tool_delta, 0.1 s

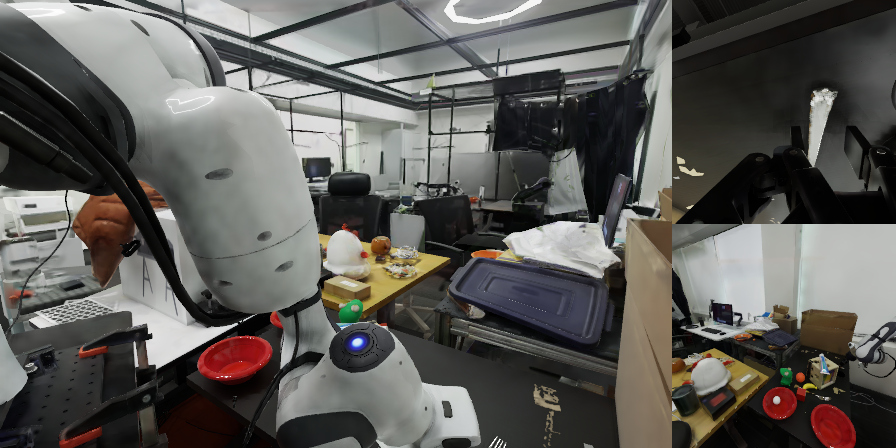R 158 499 415, 40 88 26, -56 1 83, 36. Camera 519, 0 19 98, 100 2 0

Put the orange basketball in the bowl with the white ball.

R489504452500502499542
